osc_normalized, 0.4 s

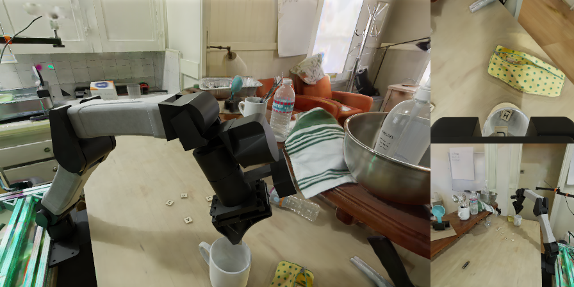R 318 -370 138, 36 -30 -88, -63 -77 0, 15. Camera 125 -590 488, 48 74 -47, 85 -53 3

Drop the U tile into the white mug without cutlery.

[0.009, -0.020, -0.250, 0.007, 0.011, 0.007, 0.75]
